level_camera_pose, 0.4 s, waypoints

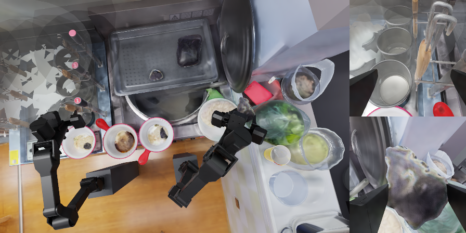R 258 709 124, 55 42 72, 83 -35 -43, 66. L -491 865 151, -15 64 75, 98 0 19, 85. Camera 1146, 0 99 16, 100 0 0
R564677281555542572583465457066 L377716288485564575598500519085

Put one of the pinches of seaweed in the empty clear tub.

R596690264567562540567472431066
